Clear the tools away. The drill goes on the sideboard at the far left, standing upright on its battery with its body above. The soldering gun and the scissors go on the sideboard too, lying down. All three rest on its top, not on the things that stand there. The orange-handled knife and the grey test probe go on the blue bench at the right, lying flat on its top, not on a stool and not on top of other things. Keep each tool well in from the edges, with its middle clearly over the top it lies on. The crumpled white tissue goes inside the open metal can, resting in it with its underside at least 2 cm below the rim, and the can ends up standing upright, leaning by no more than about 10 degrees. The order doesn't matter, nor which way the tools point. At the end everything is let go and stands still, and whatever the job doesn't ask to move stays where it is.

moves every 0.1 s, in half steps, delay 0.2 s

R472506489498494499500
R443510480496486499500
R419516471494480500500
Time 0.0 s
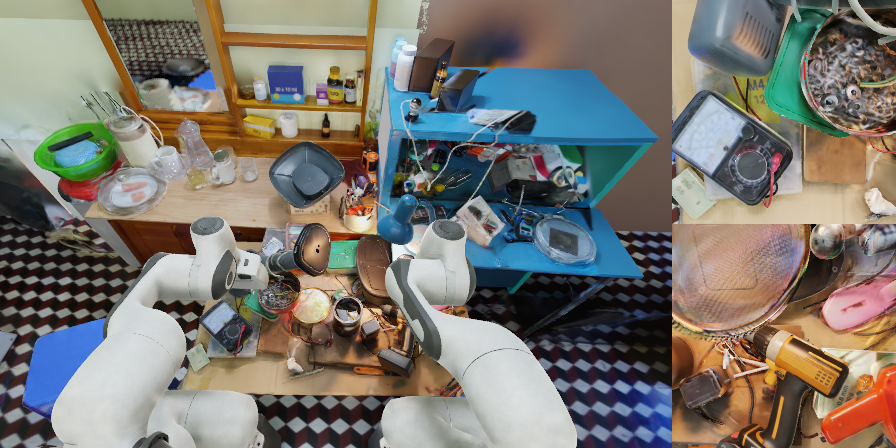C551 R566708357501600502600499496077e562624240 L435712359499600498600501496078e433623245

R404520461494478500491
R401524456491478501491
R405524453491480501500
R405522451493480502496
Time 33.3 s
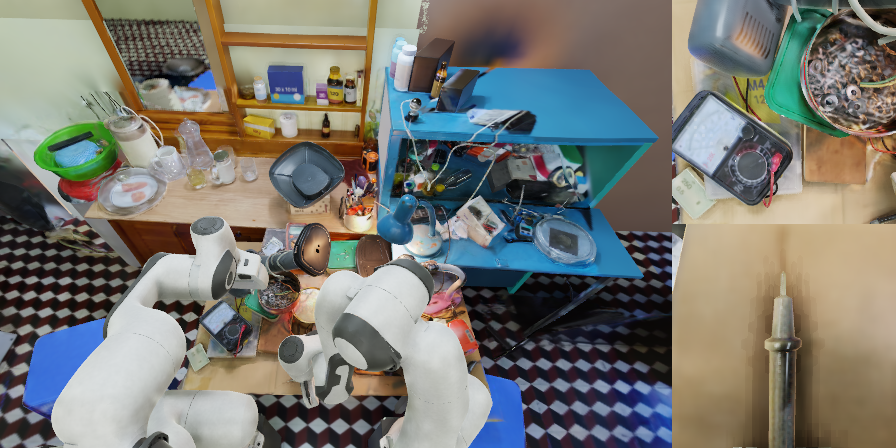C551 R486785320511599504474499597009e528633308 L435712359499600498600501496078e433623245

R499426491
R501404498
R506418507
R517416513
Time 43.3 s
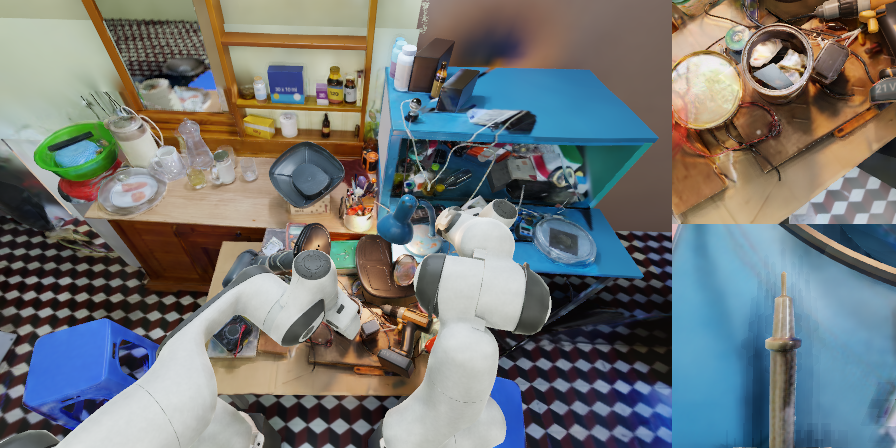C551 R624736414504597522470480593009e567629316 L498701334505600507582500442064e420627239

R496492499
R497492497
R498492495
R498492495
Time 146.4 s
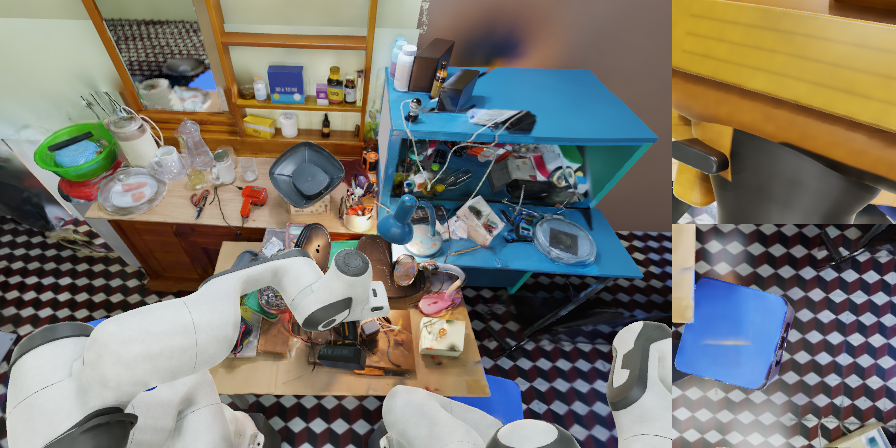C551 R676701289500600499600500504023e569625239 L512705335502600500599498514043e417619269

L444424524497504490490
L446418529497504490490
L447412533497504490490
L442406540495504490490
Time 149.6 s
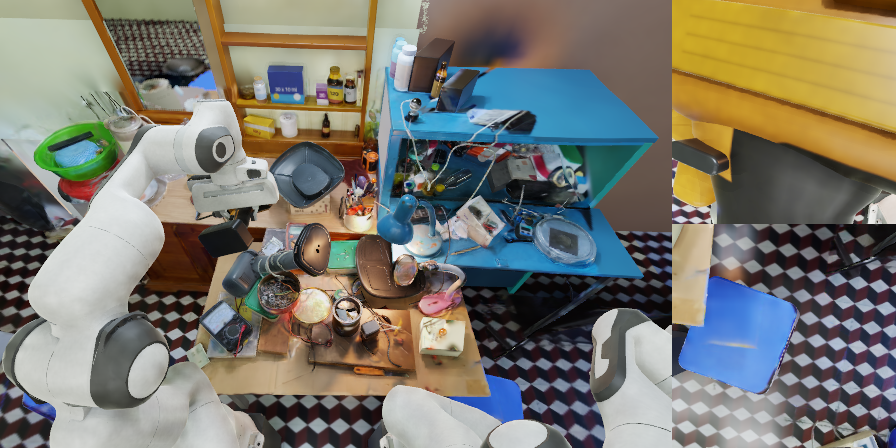C551 R669702299502600496599499516035e568625239 L445661383510594466599495514043e421618286

R439498537497478497500 L463454552494504493490
R436498540495478496508 L462460556507502494490
R434500543495476496509 L461464558520502493490
R426500553493472495505 L455466562531502491490
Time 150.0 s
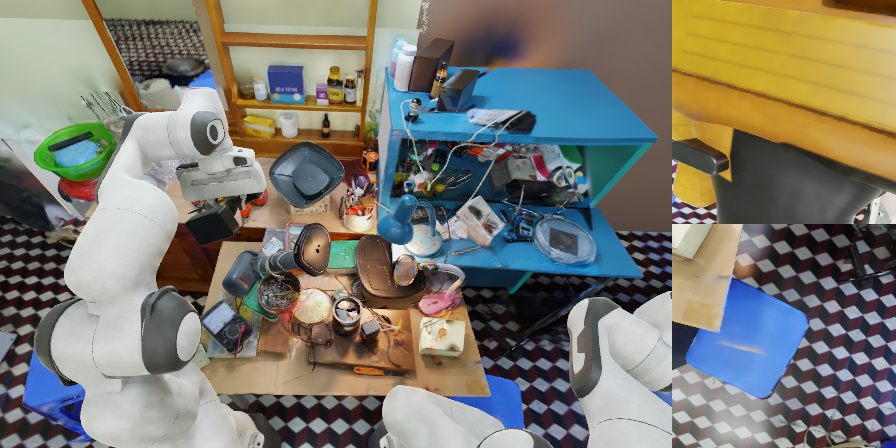C551 R661701306503600493596499527044e566626237 L436660391511592463599494514043e428618293

R439500541495478496500 L465464547528502489490
R437500542495476496508 L459468546530500488490
R433500541495476496509 L454474549533500487490
R424500548493472495506 L447480559537500486490
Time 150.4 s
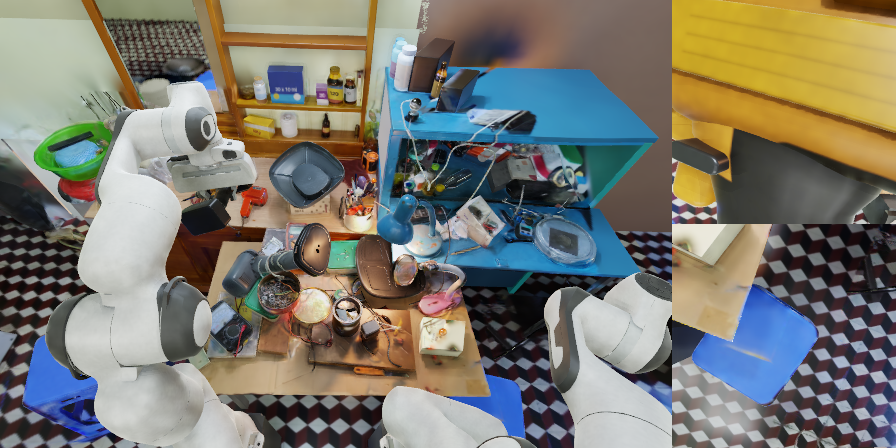C551 R652701315505599491592499538052e565626236 L429660399511596474599492514043e429619296

R439500537495476496500 L463482541528502487490
R435502535495476496509 L462488543529502485490
R431502534493474495509 L460492549533502487490
R419504538493470495505 L453496561540502485490
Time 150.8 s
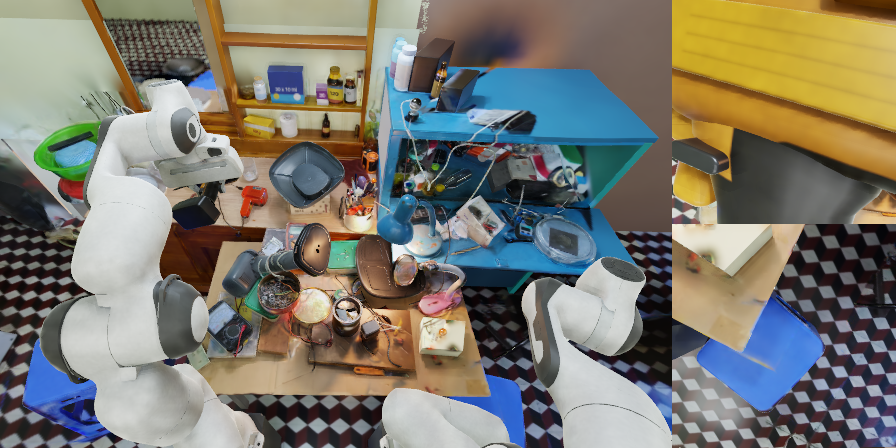C551 R643702322508599489587499549061e566626235 L420661406513598487598489514043e428619296

R434502528495476496500 L465492547530502488490
R431504525495474496509 L461496545530502488490
R425504523495474496509 L459500551532500489490
R415506526493470495506 L452504563538500489490
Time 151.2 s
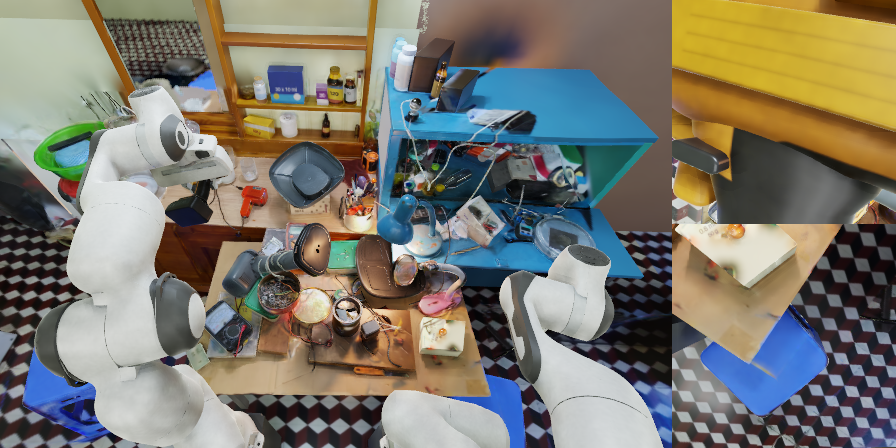C551 R634702329511599487580499560070e566627235 L412665413516599500598484512043e427619296

R429504518495474496500 L463498552531500491490
R423506516496476494500 L460502553531502491490
R420508512496478494500 L460504560534502489490
R409510514497476492500 L453508568538500491490
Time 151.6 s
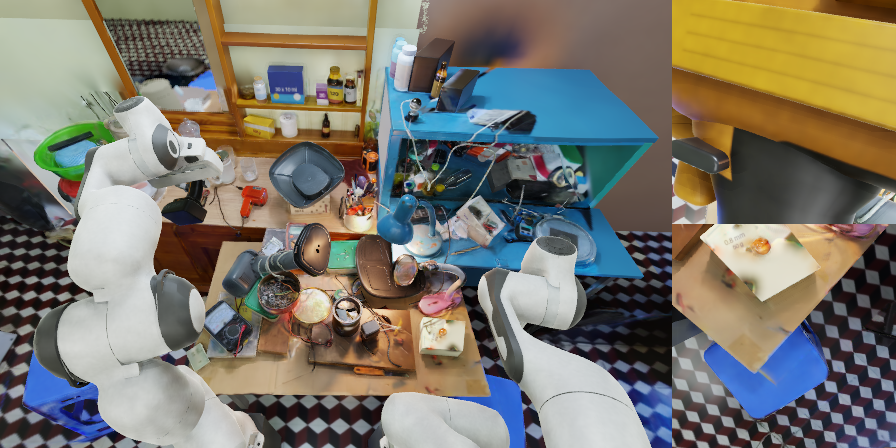C551 R624703333515598485572500570076e567627234 L405670420519597513597480511043e427619297

R424508508498482495500 L462500556531500492490
R419510504498484495500 L457502556530500494490
R416512500498482495500 L457502563534500494490
R404512500496480494500 L450504571539500493490
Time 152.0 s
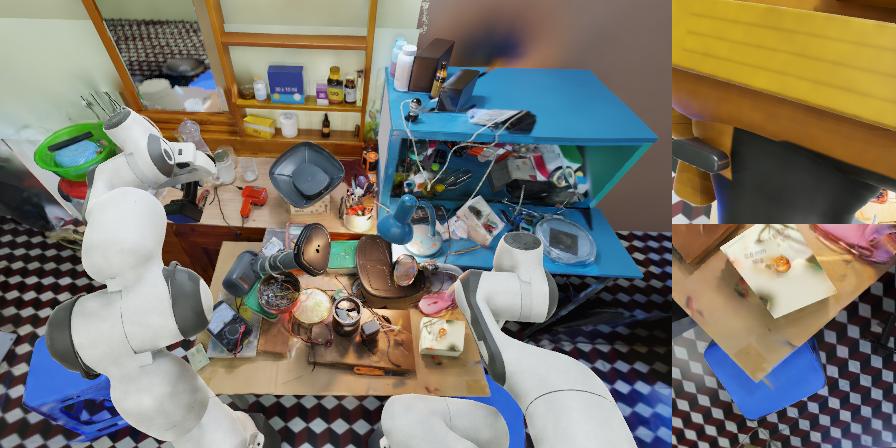C551 R613704337521597485564498577076e567628232 L398676427522594526597476508043e429620301

R420510497497484497500 L459498557532498495490
R415512493497484497500 L454500559532498495490
R412514490497484497500 L454498564534498494490
R402516488497482497500 L448500574539500493490
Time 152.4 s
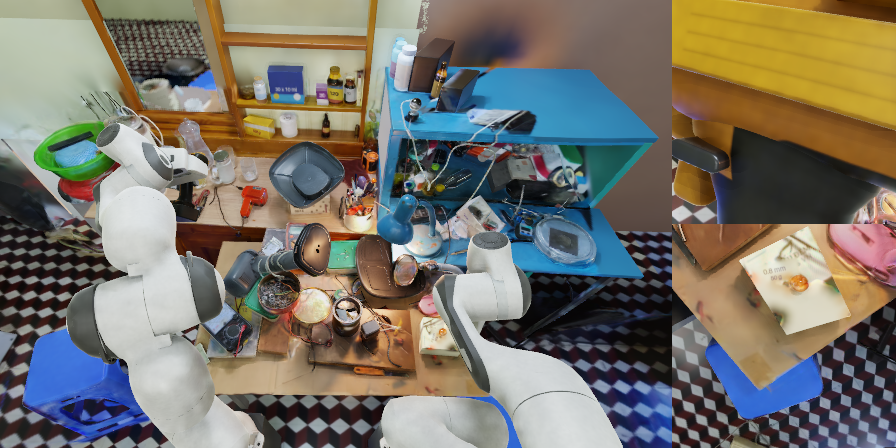C551 R602705338526595485556498583076e568630230 L390682433523590538596473506043e432623308

R420514486499486497500 L458490561532500495490
R418516484499486497500 L454490566533498498490
R415516481497484497500 L451486571536498496490
R405518479495482496500 L446488580543498495490
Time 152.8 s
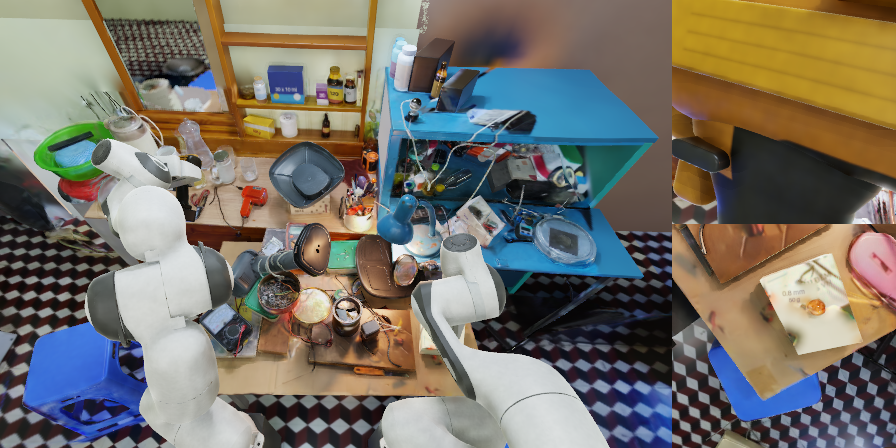C551 R590707339531594486549497587076e570631229 L383689440525584548595469503043e433626316

R424516482497486497500e527514485 L455480566534498496490
R422522479497484497500e530512490 L450484569534498496490
R421526478497484497500 L449482573536498496490
R411532475495482496500 L443482581543498495490
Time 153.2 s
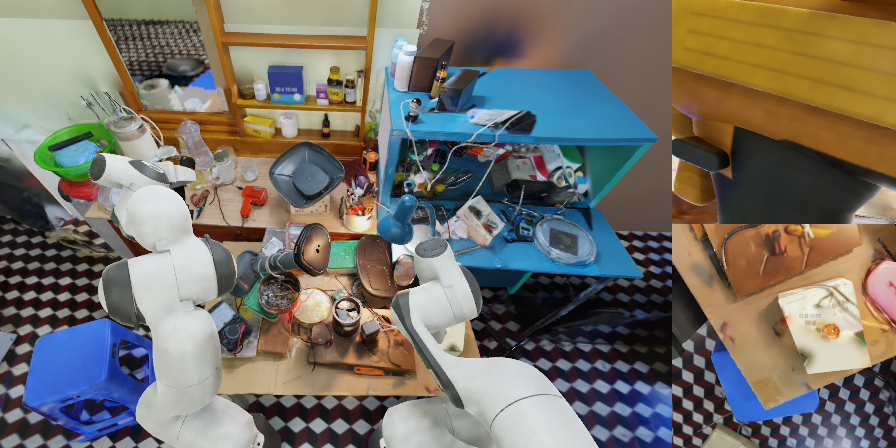C551 R579709338535593487541498591076e572631229 L376695447526576559594467500043e432631324

R429526477497486497500 L453476568536498496490
R430532476495486496500 L450478569536496496490
R430540476495486496500 L447478572538496495490
R419548476494484493500 L442478580543496495490
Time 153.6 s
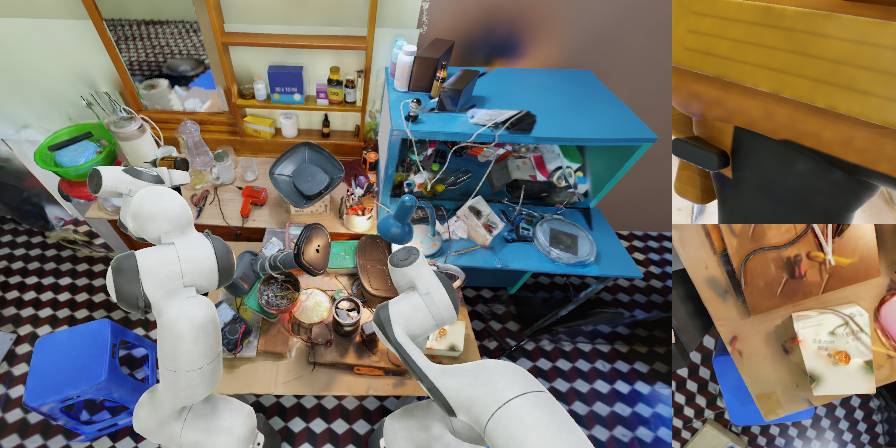C551 R568713336539591489532498595076e576631230 L368701454527568568594465497043e428637331

R434542481496488494500 L453472568536498496490
R434552481495490492500 L448476568537498497490
R432560481495492492500 L449476573540498496490
R425570478495494492500e486456576 L444476579545498494490
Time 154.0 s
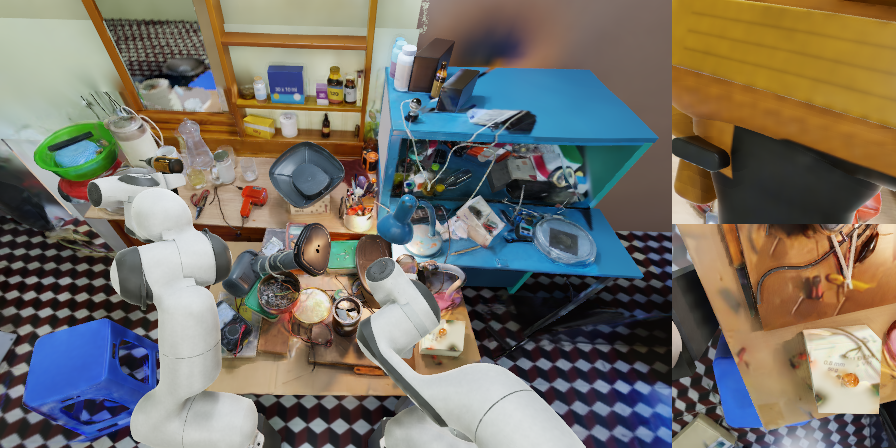C551 R559717333544590492525497597076e578630232 L360707461527558577593465494043e423645338

R440558484494496493500e488462570 L456468565536500495490
R441564480492496493500 L455470562538500495490
R442570478493496491500 L457468563541500494490
R435580473493494491500 L454468566548498493490
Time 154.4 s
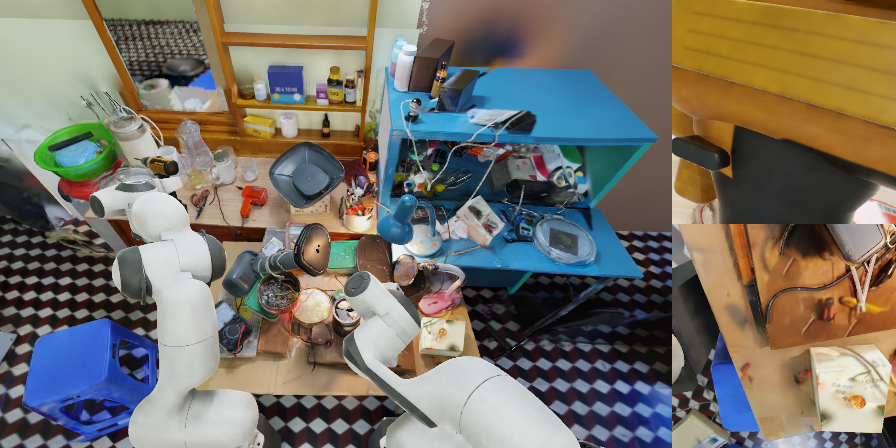C551 R550724330548588494521496598076e577626239 L353713468526547584593464491043e417653343

R449566476495496492500 L464460555539500493490
R448572474493496491500 L465466553533498498490
R449574472493496491500 L465466553532496499490
R441582469493496491500 L463468557532494501490
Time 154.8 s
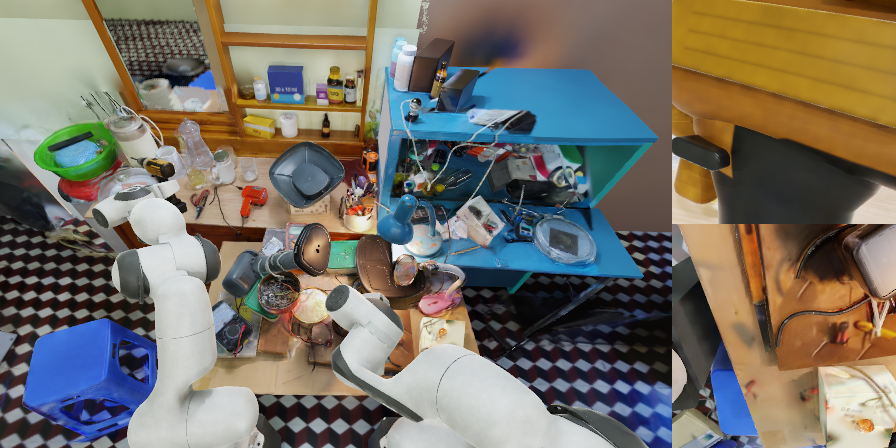C551 R543732328552585495517495598076e573622248 L348719473526535590592463487043e411662347

R452568473492496493500 L471460549528494500490
R449572472493496491500 L470470546530492501490
R446576473493496491500 L470474546532490501490
R440582473494496489500 L467482547535488503490
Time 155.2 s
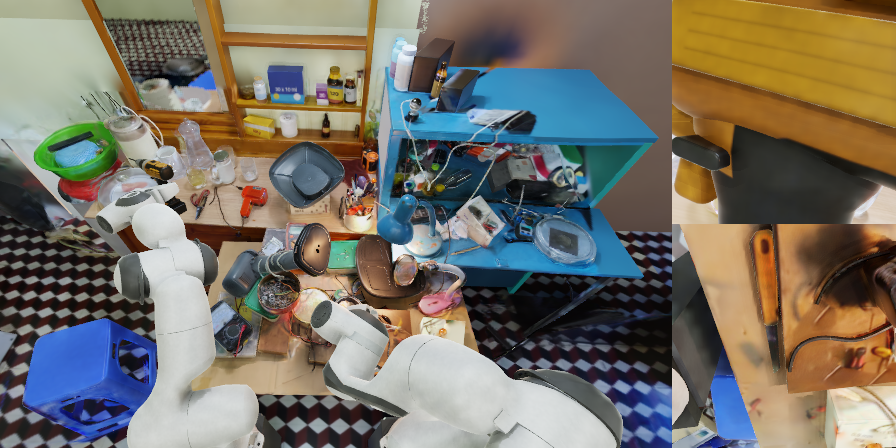C551 R537742324556583497513495599076e566619258 L344724478524528593593465487043e407670349

R450568479493496491500 L474472541529490502490
R460576481493496491500 L474476539529490502490
R470586484495496492500 L474476539531490503490
R477594483495496492500 L472476541535488503490
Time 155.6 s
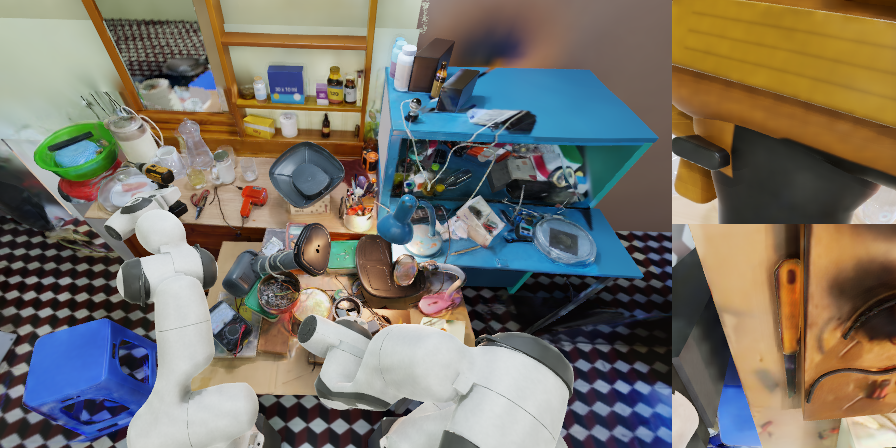C551 R531751320559581497511495599076e557617270 L341731481520521596594468488043e404678351

R480580484494498493500 L476468536531490503490
R490574486493500495500 L480462531525492501490
R497566492494500498500 L484452526519496501490
R501558496 L487442523517496500490
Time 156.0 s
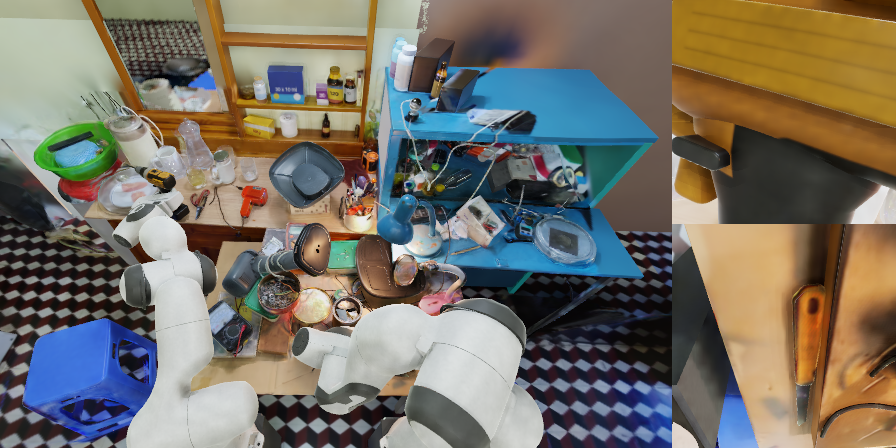C551 R529761317562579498509495599076e549618282 L339738483516514598595470489043e402685352

R507552498 L487438523517496500490
R508546501 L488436521518496498490
R506542502 L488438519518496498490
R505538504 L488438519518496498490e502504501
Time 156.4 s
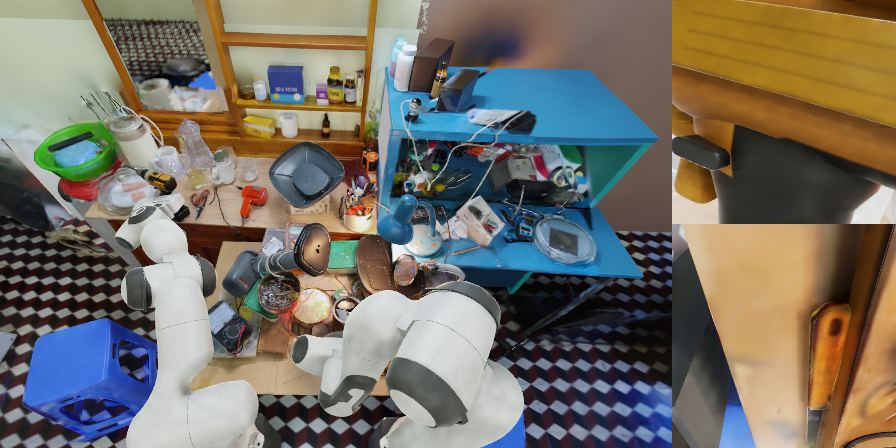C551 R530767316562578499508495600076e545620290 L338740484516514598595471489043e401689352

R503536503 L489440517518496498490e504504501
R503536503 L493442519515498499490
R504536501 L499444519513500501490
R503530503 L501444520513500499490
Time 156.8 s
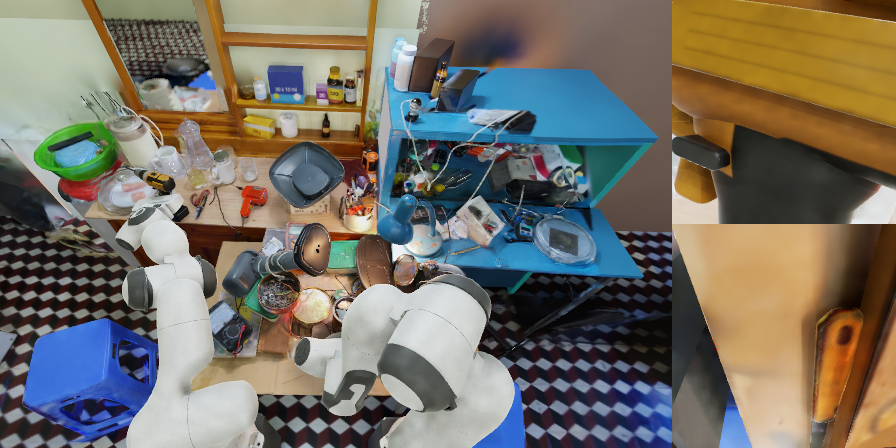C551 R531770316562578499508495600076e543622294 L337740484514512598595471490043e401690352

R501524503 L501444520513500499490
R500520504 L502444518513500499490
R498516506 L502444518513500499490
R498516506 L502444518511500498490
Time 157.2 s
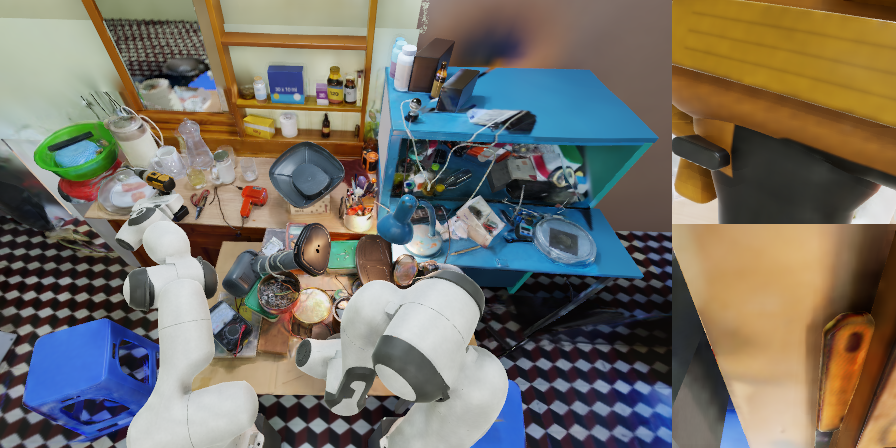C551 R531772315562578498508496600076e542623296 L337740484514512598595471490043e401691352

R500516504 L502444518511500498490
R500516504 L501448515511500498490
R499512502 L500458511509500499490
R500508500 L499476504
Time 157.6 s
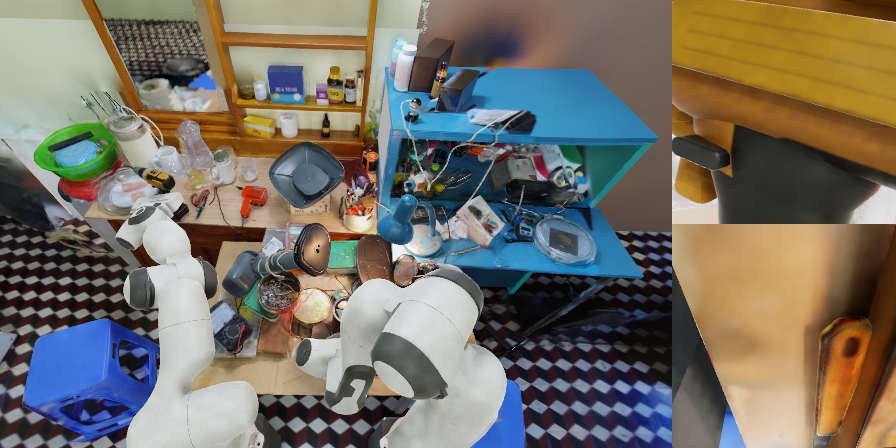C551 R531773316562579498508496600076e541623298 L337736486514508599595471489043e401691352

L498490499
L497500497
R500496500 L497502497
R500494500 L497502497
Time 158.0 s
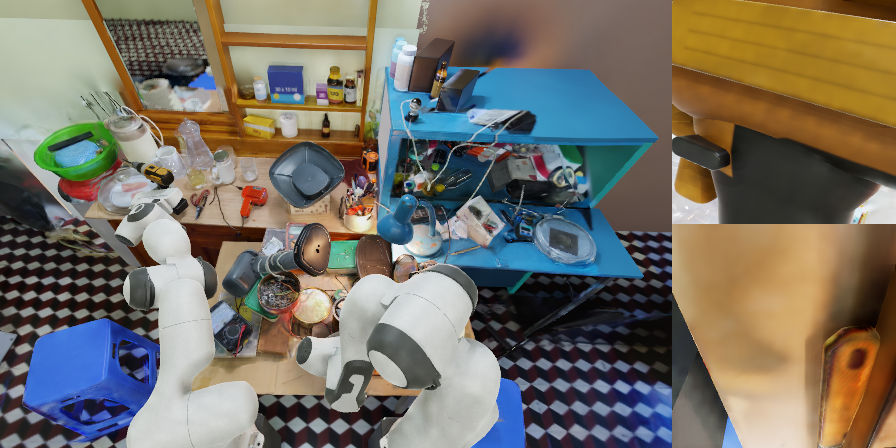C551 R531775316562578496509498600076e540624300 L337733487515506599595472488043e401691352

R500494500 L497502497
R500494500 L497502497
R500494500 L497500497
R500494500
R500494500
R500494500
R500494500
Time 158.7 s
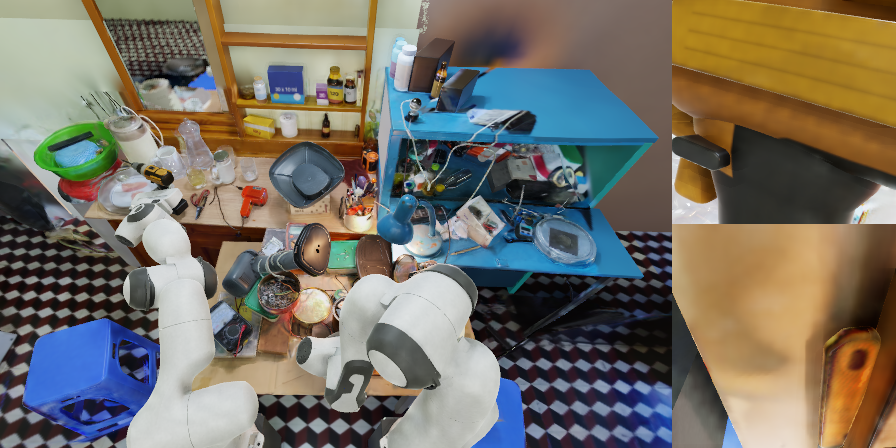C551 R531774316562578496509498600076e540624300 L337733486514506599595471488043e401691352

R500494500
R500496500
R501496498
R501498496
R502498494
R504500495
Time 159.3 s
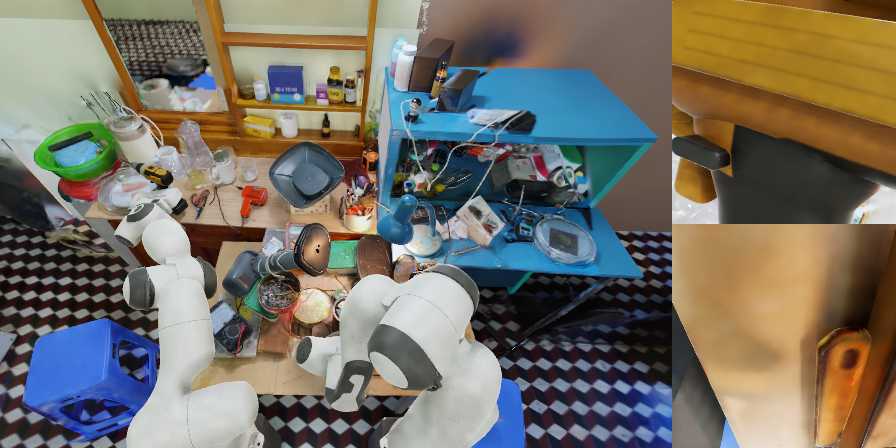C551 R531774317562579497509497600076e541624300 L337733486514506599595471488043e401691352

R504500495
R503498497
hold
hold
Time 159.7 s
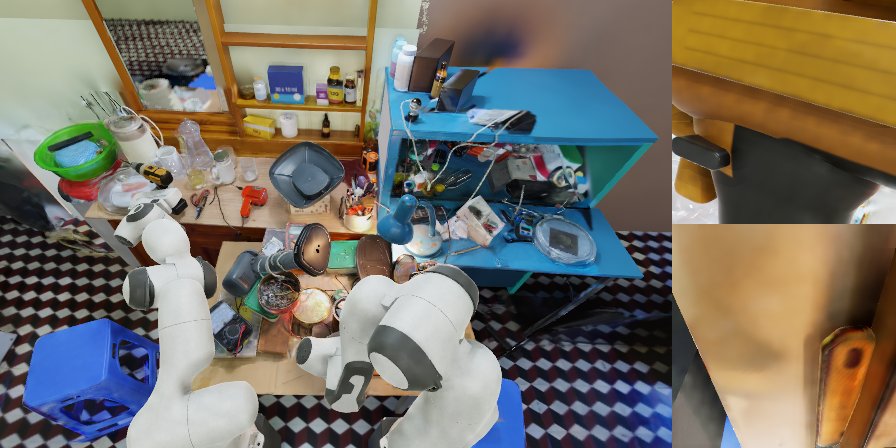C551 R531774316562579497509497600076e541624300 L337733486514506599595471488043e401691352

hold
hold
hold
hold
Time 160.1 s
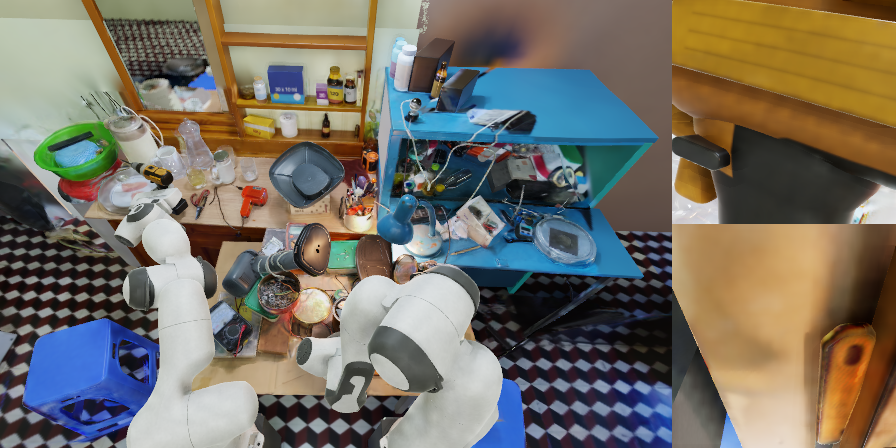C551 R531774316562579497509497600076e541624299 L337733486514506599595471488043e401691352

L502506501
L503512503
L503514503
L502518505
L502522505
L500520504
L500524506
L499526508
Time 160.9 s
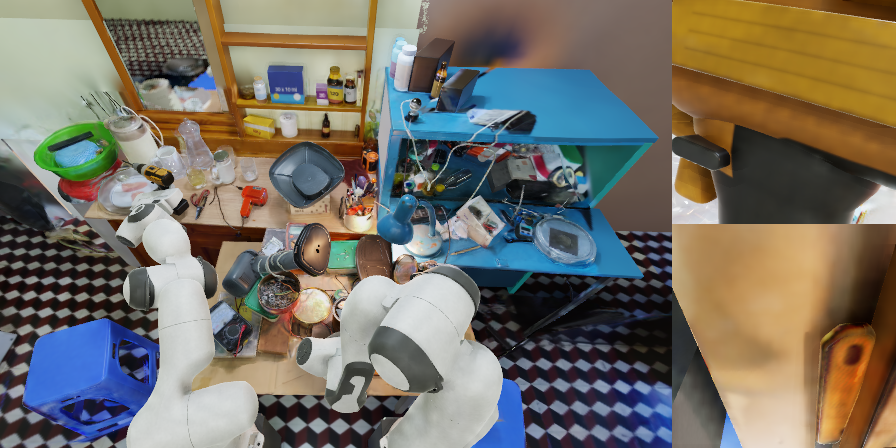C551 R531774316562579497509497600076e541624299 L338734486514506599595470488043e401691352

L499524508
L498524510
L498526510
L498520510
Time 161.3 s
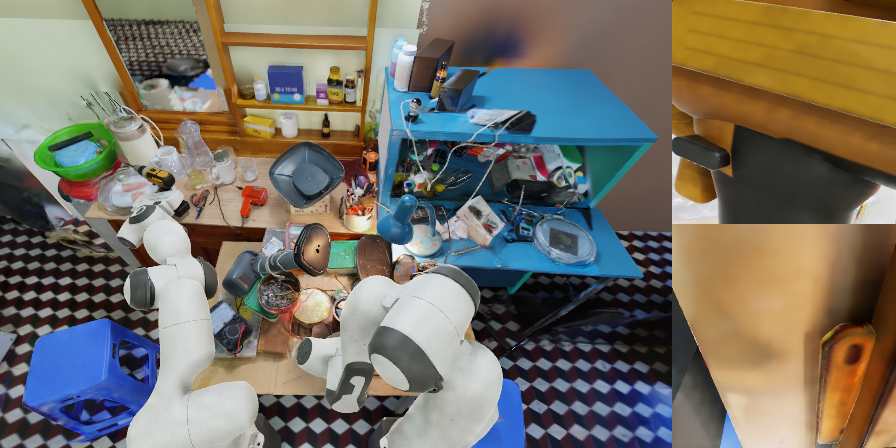C551 R531774316562579497509497600076e541624299 L338736486515507599594469488043e401692352

L496522509
L495522509e497548501
L494524511e496550500
L496528509
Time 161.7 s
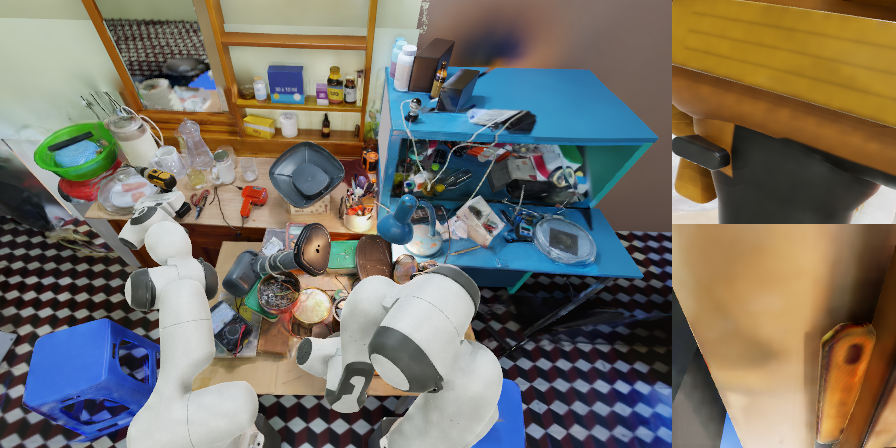C551 R531774316562579497509497600076e541624299 L338738486514507599594469488043e401693352

L504532512
L508532514
L506526513
L505532510
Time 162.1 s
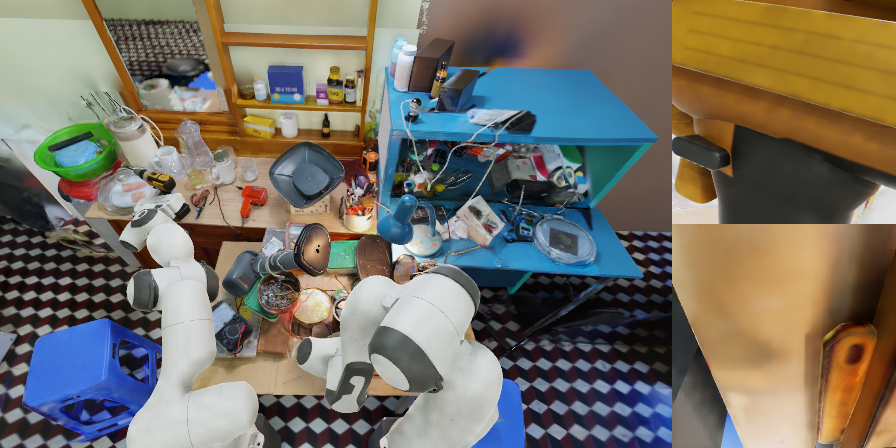C551 R531774316562579497509497600076e541624299 L337740486514506599595470489043e401696352

L500500500500500500490
L500500500
hold
hold
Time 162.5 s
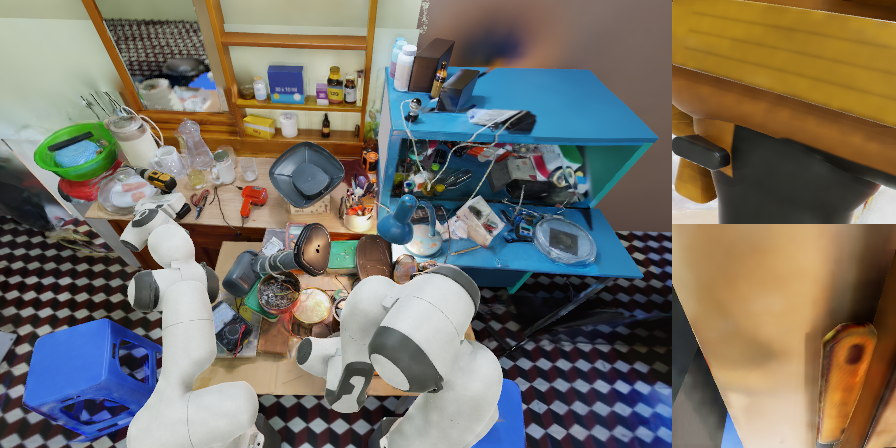C551 R531774316562579497509497600076e541624299 L337740487514506599595470488043e401697352

L500500500500500500536
L502500501500500500536
L502500501500500500534
L503522499496500500514
L505536498494500500500
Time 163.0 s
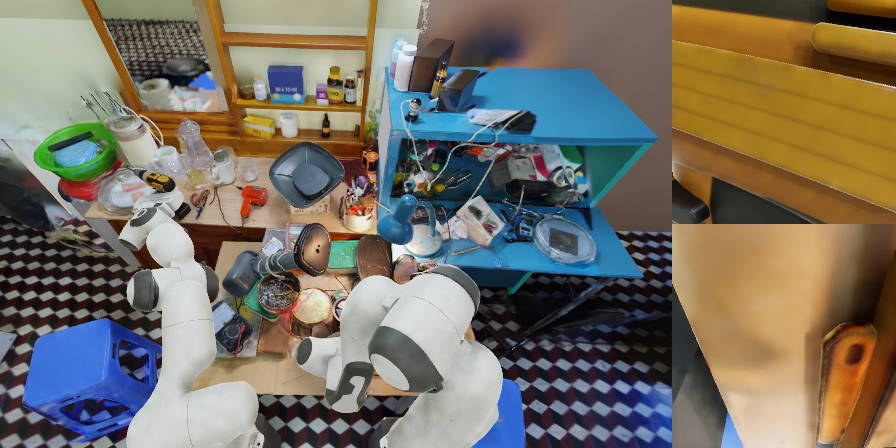C551 R531774316562579497509497600076e541624299 L337736487514503599595471487078e401696352

L505536498
L503534497
L500528496
L497518497
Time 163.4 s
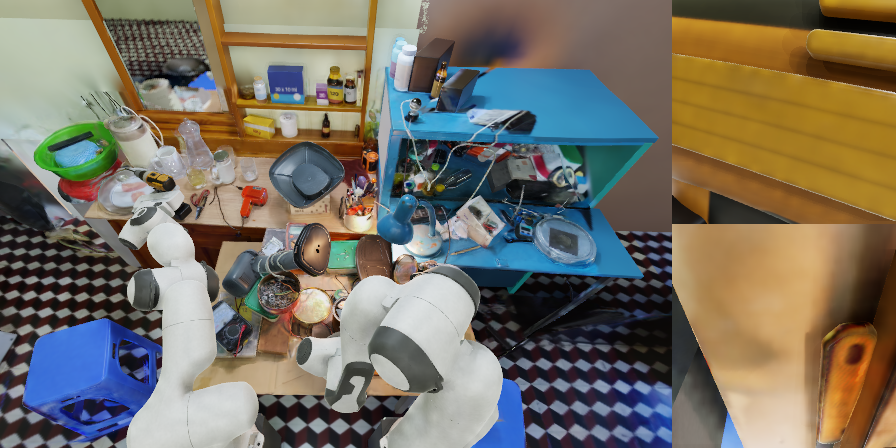C551 R531774316562579497509497600076e541624299 L338738487515505599595470487078e401696352

L491506477
L490500458
L490492430
L492482409
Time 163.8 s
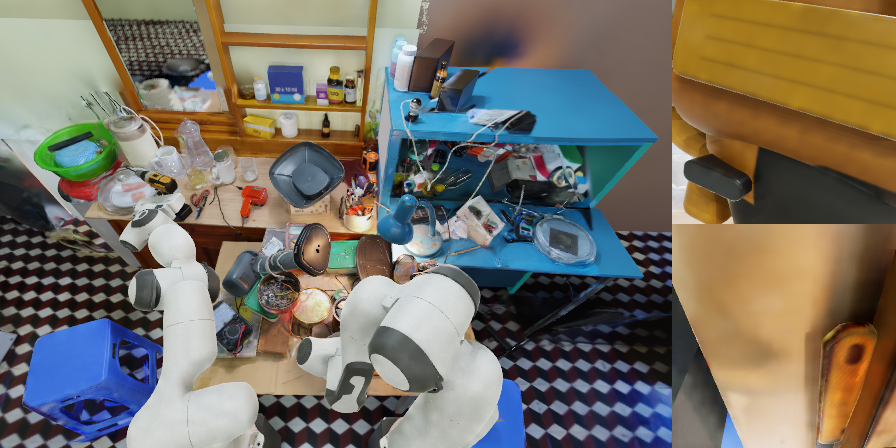C551 R531774316562579497509497600076e541624299 L337741485514507599595470488078e402694352

L499478418
L507468415
L516462414e548394493
L521470429e549416495
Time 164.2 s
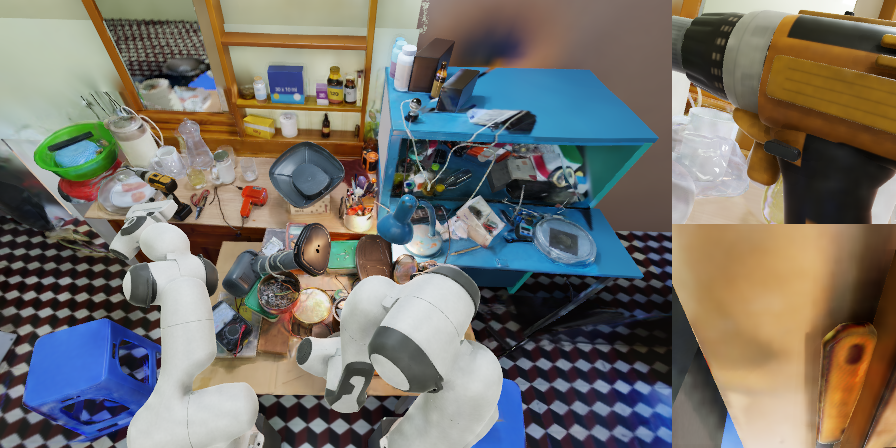C551 R531774316562579497509497600076e541624299 L332739475513506599595469489078e404684352

L520442426
L518418425
L516382429
L517360432
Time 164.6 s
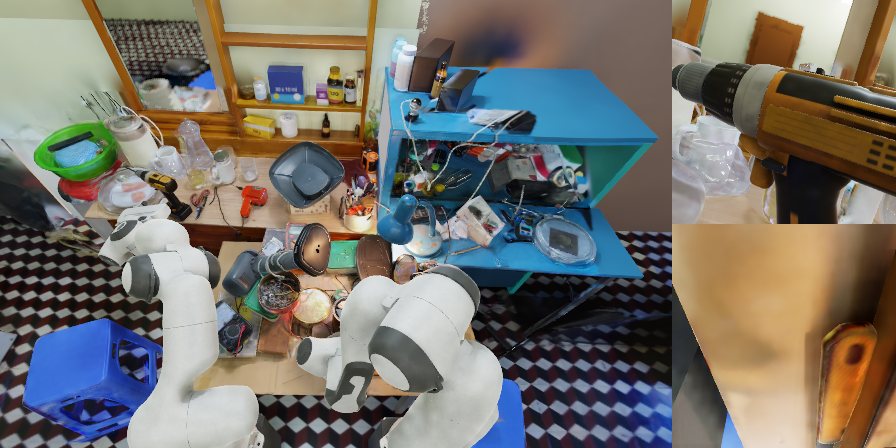C551 R531774316562579497509497600076e541624299 L331732465513507599595471489078e408673350

L524396449e543408467
L531442465e534440479
L536490479497506497500
L534518489494506498500
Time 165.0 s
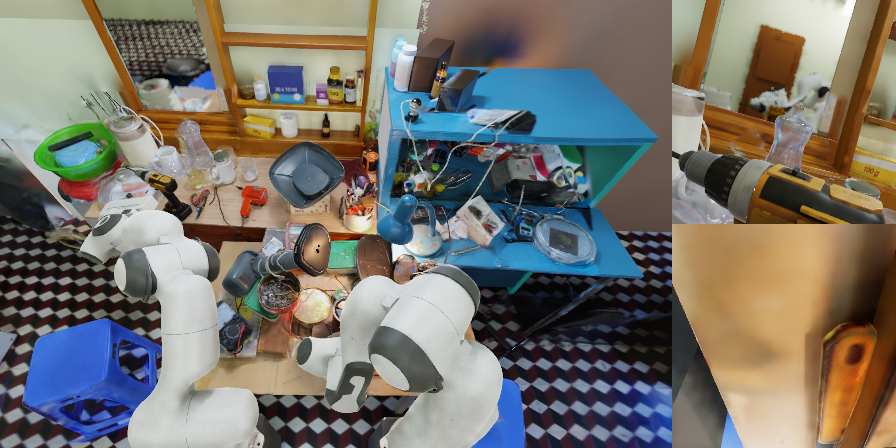C551 R531774316562579497509497600076e541624299 L329712458511504599595471491078e412661347

L530522494496506499500
L523514496498506499500
L518506498498506499500
L511502498
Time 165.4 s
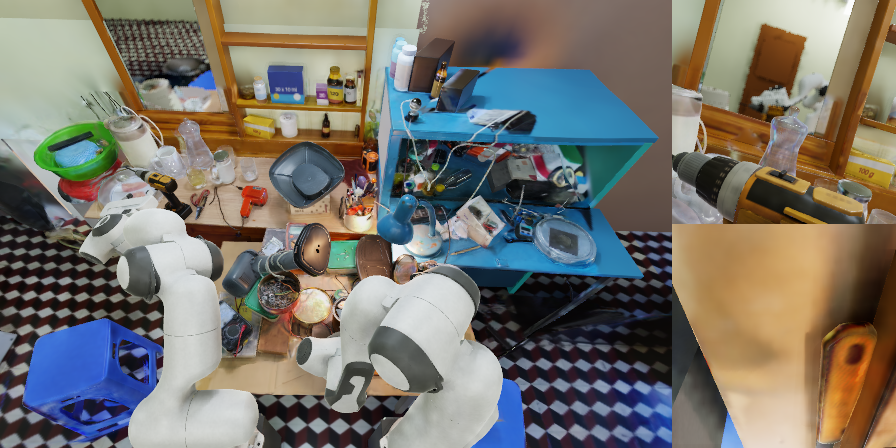C551 R531774316562579497509497600076e541624299 L332714457512505599595470490078e415659347

L507498498
L503496499
L503494499
L500496500
